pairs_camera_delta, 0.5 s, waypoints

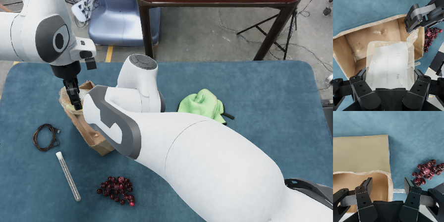R -177 73 755, -37 58 72, 57 76 -32, 56. L -288 -40 702, -6 68 73, 38 69 -62, 72. Camera 876, 0 -39 -92

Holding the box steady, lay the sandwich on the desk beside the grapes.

R: position x=+1 y=+0 z=+0 rotation rx=-0.3 ry=+0.4 rz=-0.2 grip=-1 | L: position x=+0 y=+1 z=+0 rotation rx=-0.1 ry=+0.0 rz=+0.0
